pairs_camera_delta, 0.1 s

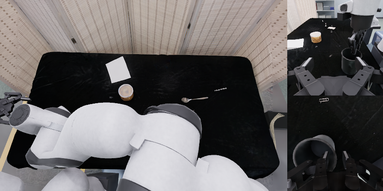R -363 191 754, 1 41 91, 78 57 -27, 30. L -539 64 709, 94 13 31, 1 91 -41, 85. Camera 861, -1 -41 -91

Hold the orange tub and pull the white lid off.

R: position x=+3 y=-20 z=-31 rotation rx=+0.0 ry=+0.2 rz=+0.8 grip=+4 | L: position x=+0 y=+0 z=+0 rotation rx=+0.0 ry=+0.0 rz=-0.1 grip=+1
